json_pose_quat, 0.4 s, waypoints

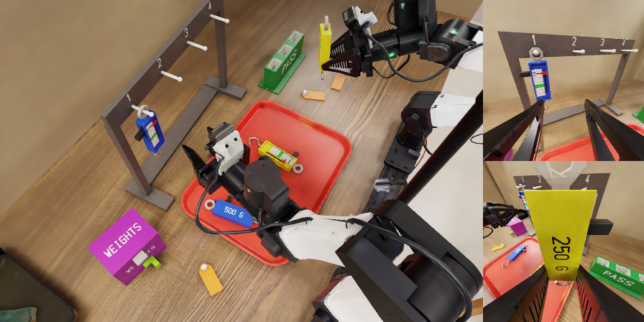R 252 -185 242, 82 47 -34, 49 -87 -2, 36. L 375 129 229, 96 -29 2, -29 -96 1, 57. Camera 110 415 794, 26 -44 -86, -86 -51 0
{"right": {"position": [0.252, -0.185, 0.242], "rotation": [0.153, -0.794, -0.201, -0.553], "gripper": 0.036}, "left": {"position": [0.375, 0.129, 0.229], "rotation": [0.108, 0.694, -0.102, 0.704], "gripper": 0.057}}

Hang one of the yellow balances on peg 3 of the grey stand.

{"right": {"position": [0.230, -0.110, 0.240], "rotation": [0.306, -0.701, -0.408, -0.499], "gripper": 0.025}, "left": {"position": [0.301, 0.089, 0.235], "rotation": [0.296, 0.644, -0.274, 0.650], "gripper": 0.058}}
